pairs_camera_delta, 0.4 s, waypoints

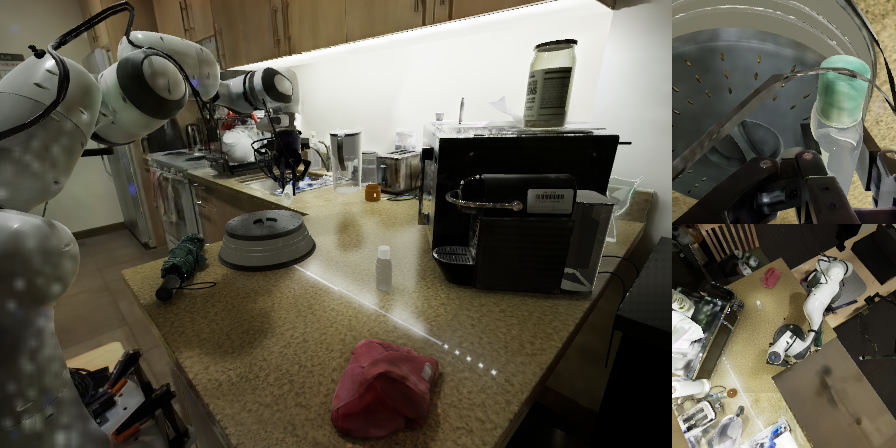R -134 -91 957, 3 100 -4, 100 -3 0, 24. Camera 379, -4 -94 -34

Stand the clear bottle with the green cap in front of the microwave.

position x=+35 y=-14 z=-15 rotation rx=+15.2 ry=-5.9 rz=-3.5 grip=-24
